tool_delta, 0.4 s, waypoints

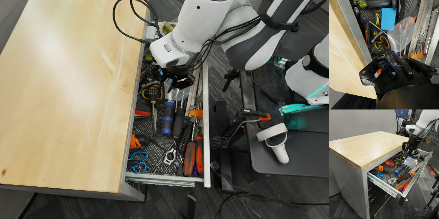R 0 580 352, -27 96 -4, 93 25 -28, 23. Camera 547, 0 90 43, 100 1 0

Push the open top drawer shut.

R532619454490509572478
